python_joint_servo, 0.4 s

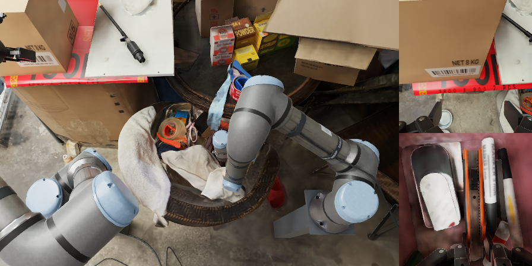R joints -21 -154 -118 -5 88 93, 290 -119 -287, -1 -11 -99, -40 -91 11, 28. L joints -44 -53 -112 -85 70 42, 373 538 438, 48 0 -88, -1 -100 -1, 88. Camera -170 -14 1137, 40 2 -92, 1 -100 -1
right.servo_j([-0.366, -2.680, -2.057, -0.085, 1.543, 1.615])
right.gripper.move(0.028)
left.servo_j([-0.776, -0.920, -1.946, -1.482, 1.224, 0.733])
left.gripper.move(0.088)

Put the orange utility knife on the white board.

right.servo_j([-0.363, -2.612, -2.083, -0.128, 1.543, 1.620])
right.gripper.move(0.000)
